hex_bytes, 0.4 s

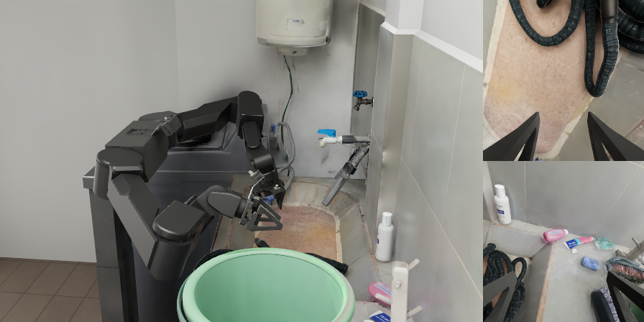R 91 609 1212, 93 34 -12, -3 -27 -96, 99. L 104 751 1591, 23 97 -2, -92 21 -33, 51. Base. Camera 834, 0 34 94, 100 0 0

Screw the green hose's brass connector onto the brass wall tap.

80080080080080080002BA0990485181F8AD6D4887800800800
